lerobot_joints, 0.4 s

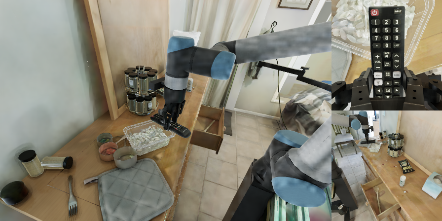R joints -179 -97 115 -109 -87 12, 423 155 437, 2 4 -100, -19 -98 -5, 38. Camera 231 607 806, 36 -76 -54, -89 -46 6
{"j1.pos": -178.8, "j2.pos": -96.8, "j3.pos": 115.2, "j4.pos": -109.4, "j5.pos": -87.3, "j6.pos": 12.0, "grip.pos": 45}

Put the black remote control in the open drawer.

{"j1.pos": -202.4, "j2.pos": -96.1, "j3.pos": 120.6, "j4.pos": -116.7, "j5.pos": -83.3, "j6.pos": 14.2, "grip.pos": 0}
